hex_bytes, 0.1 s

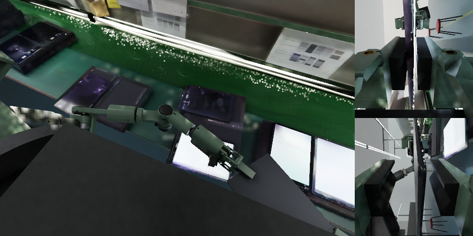R 380 510 -41, -76 0 65, 0 100 0, 33. L 203 515 109, 75 0 -66, 0 100 0, 8. Base. Head 23 60. Camera 710, -1 86 50, 100 1 0

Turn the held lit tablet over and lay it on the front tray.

8087A37CF8098098068C481379A7C480B8087F5FFF800800800800800
